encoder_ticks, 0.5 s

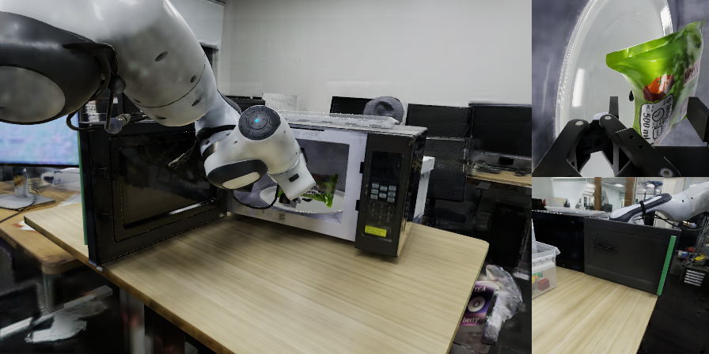R joints 128 -68 -127 -88 1 185 33, 853 -164 87, 82 21 -53, 51 12 85, 66. Camera 105 -600 311, 79 57 -23, 60 -80 5
3509,1279,601,1049,2055,4151,2429,66

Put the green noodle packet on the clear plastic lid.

3557,1182,627,1188,2023,4121,2392,66
